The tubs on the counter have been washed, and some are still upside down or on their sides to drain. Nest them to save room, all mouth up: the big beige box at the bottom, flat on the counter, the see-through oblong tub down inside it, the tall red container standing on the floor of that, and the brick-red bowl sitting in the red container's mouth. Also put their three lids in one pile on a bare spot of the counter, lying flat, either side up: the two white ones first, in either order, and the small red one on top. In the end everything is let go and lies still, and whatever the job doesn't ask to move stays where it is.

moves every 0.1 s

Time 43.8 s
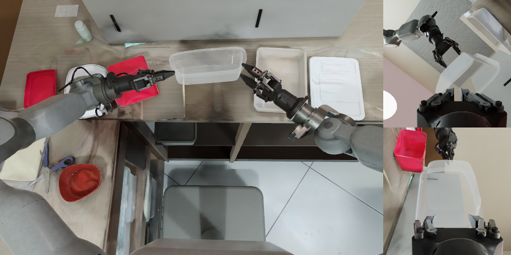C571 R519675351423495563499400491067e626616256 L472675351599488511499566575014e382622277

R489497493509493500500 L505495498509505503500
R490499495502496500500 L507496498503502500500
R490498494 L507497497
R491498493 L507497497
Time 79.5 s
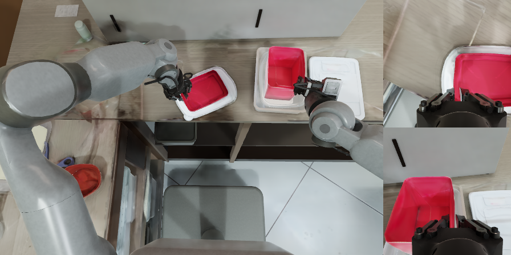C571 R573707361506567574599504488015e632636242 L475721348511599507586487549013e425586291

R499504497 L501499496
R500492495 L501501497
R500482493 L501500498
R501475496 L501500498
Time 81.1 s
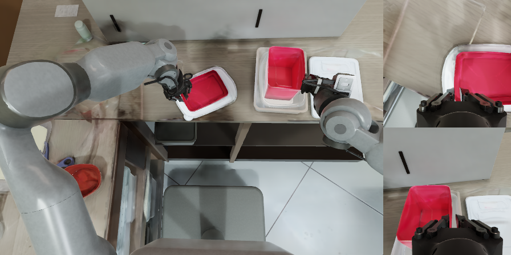C571 R573694356506568573599504489015e634633237 L475721347511599506586487549013e425586291

R499498500
R499498501
R499498501
R500498501
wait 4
R490491502498494497500 L488498491498496499523
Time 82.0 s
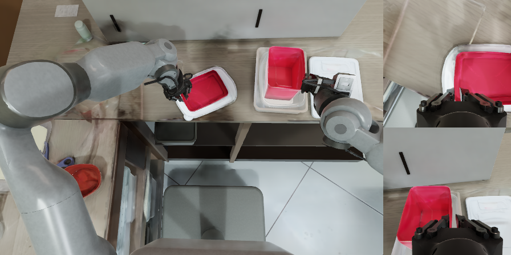C571 R573694356505569572600503491015e634632238 L475720346511599506586487549016e423586290

R480482503496487493500 L477495483496493497523
R472480508497485492521 L468494482496491497516
R468485509497485493521 L470494481496490497500
R464493508496485493514 L471495479495490497500
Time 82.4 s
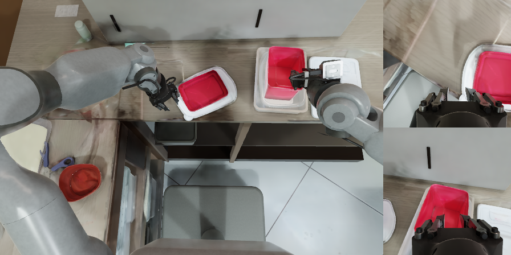C571 R562689357498573568599491512034e632630245 L464718338515599502579487561035e413583285

R465495508496485493500 L470496480495491497500
R463500507496484492500e487474530 L471496480496491496500
R465503508496485492500e484452530 L471495480496491496500e477492481
R469503508496484491500 L471496479496491496500e479493481
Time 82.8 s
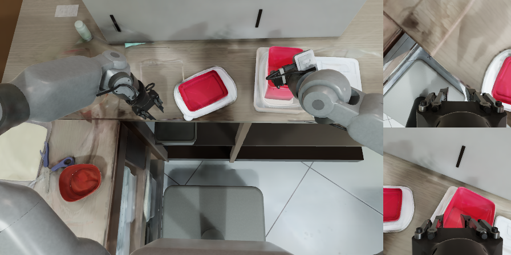C571 R547690358491579561592483535035e626620257 L452716330521598497569487571035e402580277

R471502510497484490500 L471496481496490497500
R472507508497485490500 L471497480495490497500
R472511507496485490500 L471496480496491497500
R473515506496485490500e462459527 L471497480496491496500
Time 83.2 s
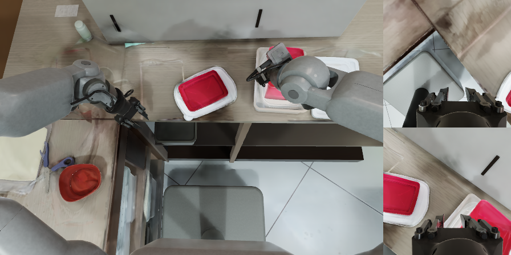C571 R535694361488583554579475556035e614603268 L440714322526597495559489580035e392579269

R475517507496484490500 L472497479495490496500e469506473
R476521506496484490500 L471497480496490497500e470508472
R478524506496485491500e460480525 L472497481496490496500
R488516502499474485500e465474514 L472497481496491496500
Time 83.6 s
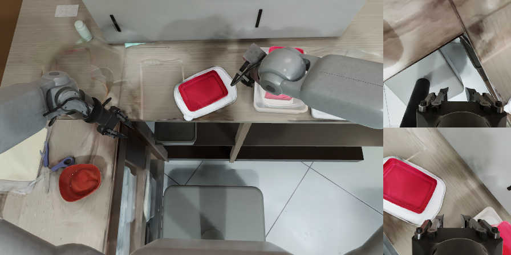C571 R525702362486588546557469576035e600592277 L429712314532595492547492588036e381582257

R499505502504463478500 L471498481496491497500
R504500502506460477500 L472498481496490497500
R503500501506460477500e465462497 L472498480496490496500e475514467
R505500500506461477500e462463496 L471498480496490496500e475517465
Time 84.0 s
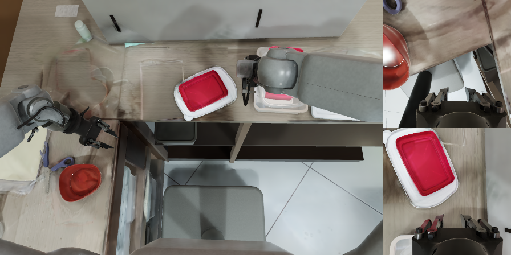C571 R525703362486588546494453588035e589580277 L417711305538592491535495594036e373585245

R506500500506460476500 L471498482496490496500
R505501499505460477500 L471497484496490497500
R504501499505460477500 L470498483496490497500
R505500501506460477500 L470499482496490497500e486514469
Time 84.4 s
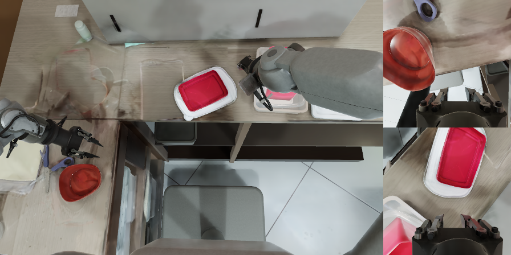C571 R526703362487588546431459559035e577571276 L406710297543590490522500598036e368587234

R505501501506461477500e487492499 L469499481496490497500e486515469
R504500501506461478500e493496499 L470499483497490496500
R502501500505461479500 L470498483497490497500
R496513502501471484500 L481500490497494499500
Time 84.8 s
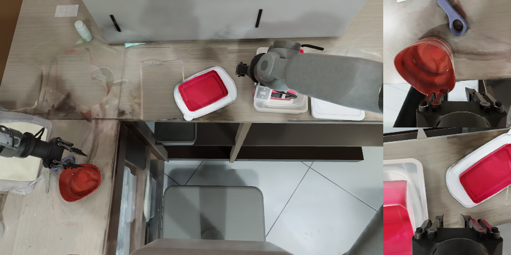C571 R526704363488588545402483507035e572569276 L395709290549587491509505599036e365590225

R490524503497482490500e493519519 L492501497e493512489
R492519501497492495500e507520515 L498500501e492516487
R493519500497494497500 L500500502
R493521501497491495500 L499501502
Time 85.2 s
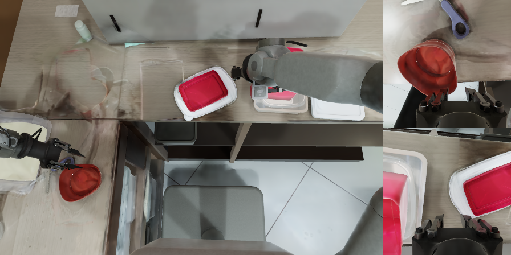C571 R523711364489591541401492492035e571575281 L394709290549587491509505599036e363594222

R493523500497491495500e501521515 L499502500
R496514499498495497500e511518510 Le496509493
R497512499498497499500 Le495511492
R498512500498495498500
